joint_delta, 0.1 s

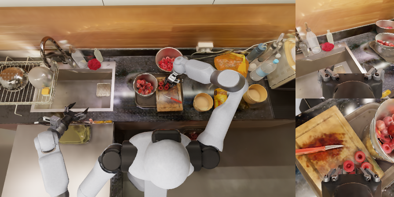R joints -132 -67 71 82 29 20 -52, 489 -99 47, -11 22 -97, 56 82 12, 31. L joints 134 -52 -112 -122 -51 33 49, 300 460 245, 76 -29 -58, -37 -93 -2, 90. Camera 14 58 1235, 31 -1 -95, -2 -100 0

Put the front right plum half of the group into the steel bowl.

R500501501499502504500495
